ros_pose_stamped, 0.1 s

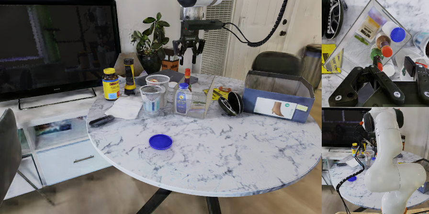R 750 -46 230, 0 0 -100, 35 94 0, 56. Camera 152 596 460, 69 -56 -46, -63 -77 1
pose: {position: {x: 0.7497, y: -0.0462, z: 0.2297}, orientation: {x: -0.177, y: -0.984, z: 0.000, w: 0.002}}
gripper: {position: 0.0558}

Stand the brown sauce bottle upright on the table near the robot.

pose: {position: {x: 0.7472, y: -0.0458, z: 0.2197}, orientation: {x: -0.176, y: -0.984, z: 0.001, w: 0.003}}
gripper: {position: 0.0562}
